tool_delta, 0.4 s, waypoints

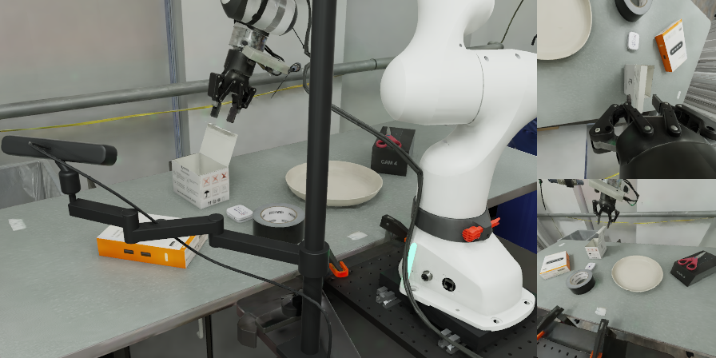R -114 405 1308, -31 91 -28, -68 -42 -60, 49. Camera 601, 0 41 91, 100 0 0

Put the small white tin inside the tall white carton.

R519510490506500501499
